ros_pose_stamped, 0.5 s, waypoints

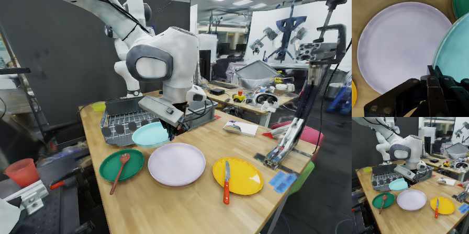R 527 -59 154, -3 23 -97, -29 93 22, 3. Camera 293 -439 447, 51 75 -43, 81 -58 -5
pose: {position: {x: 0.5275, y: -0.0586, z: 0.1539}, orientation: {x: -0.147, y: 0.982, z: 0.114, w: 0.004}}
gripper: {position: 0.0028}

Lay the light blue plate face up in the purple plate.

pose: {position: {x: 0.5703, y: -0.1302, z: 0.0616}, orientation: {x: -0.119, y: 0.980, z: 0.156, w: -0.015}}
gripper: {position: 0.0001}
